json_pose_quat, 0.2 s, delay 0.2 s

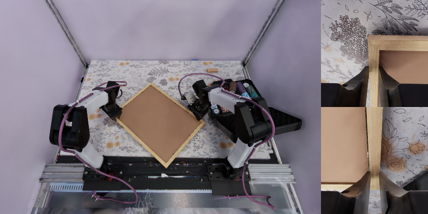R 296 -192 27, 9 16 -98, 74 -67 -3, 16. L 291 282 36, 13 23 -96, 74 -67 -6, 16. Camera -121 11 854, 51 2 -86, 0 -100 -2
{"right": {"position": [0.296, -0.192, 0.027], "rotation": [0.052, -0.911, -0.402, -0.075], "gripper": 0.016}, "left": {"position": [0.291, 0.282, 0.036], "rotation": [0.080, -0.907, -0.400, -0.108], "gripper": 0.016}}

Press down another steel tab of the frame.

{"right": {"position": [0.247, -0.198, 0.037], "rotation": [0.029, -0.958, -0.270, -0.092], "gripper": 0.000}, "left": {"position": [0.362, 0.261, 0.045], "rotation": [0.040, -0.952, -0.275, -0.127], "gripper": 0.000}}
